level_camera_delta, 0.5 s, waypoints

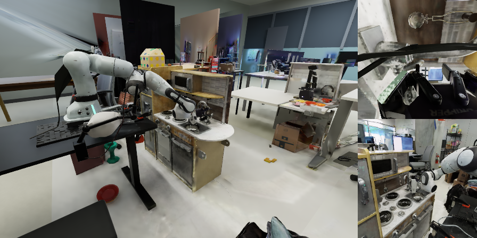R 272 477 1319, 90 10 42, 9 -99 4, 55. Camera 590, 0 38 93, 100 0 0

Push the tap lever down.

R502499496497500502499
